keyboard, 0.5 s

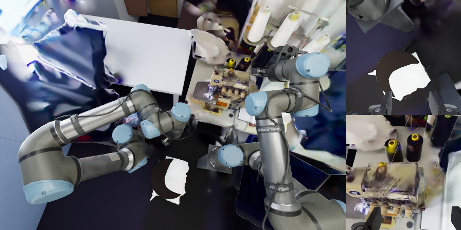R 432 660 442, 8 87 49, 98 1 -17, 88. L -12 873 171, -15 98 -15, 69 21 69, 51. Camera 1092, 0 94 34, 100 0 0

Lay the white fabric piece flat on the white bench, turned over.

L> a27 f57 s130 k3 q14 j1 x7
